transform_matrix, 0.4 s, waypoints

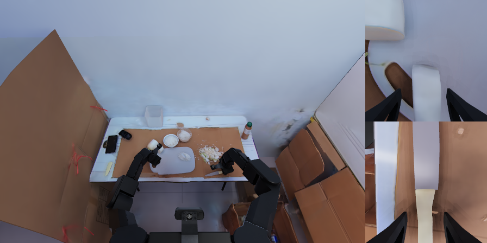R 503 -256 16, 0 0 -100, 98 21 0, 42. L 575 212 38, 27 -21 -94, -61 -79 0, 54. Camera -74 16 1183, 66 1 -75, 0 -100 -1
right matrix: -0.208 0.978 -0.001 0.503 0.978 0.208 0.003 -0.256 0.003 0.000 -1.000 0.016; gripper: 0.042
left matrix: 0.744 -0.611 0.271 0.575 -0.573 -0.792 -0.212 0.212 0.344 0.003 -0.939 0.038; gripper: 0.054

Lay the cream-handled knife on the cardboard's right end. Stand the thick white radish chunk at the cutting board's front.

right matrix: -0.204 0.979 -0.002 0.504 0.979 0.204 -0.003 -0.257 -0.003 -0.002 -1.000 0.016; gripper: 0.007
left matrix: 0.745 -0.611 0.269 0.575 -0.573 -0.792 -0.212 0.212 0.342 0.003 -0.940 0.038; gripper: 0.014
